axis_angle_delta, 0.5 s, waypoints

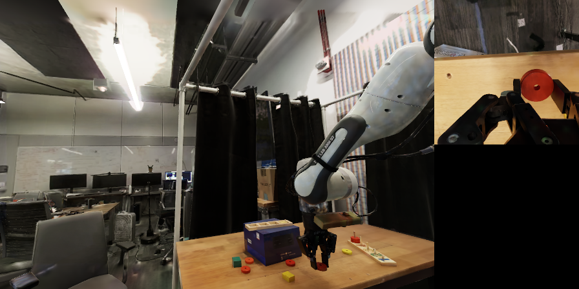R 385 -41 71, 1 -1 -100, 20 98 0, 36. Camera -63 498 392, 91 -40 14, -39 -92 -4

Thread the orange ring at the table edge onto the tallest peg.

position: -0.5 0.0 0.2; rotation: 0.21 0.34 0.92 1.6; gripper: 0.0
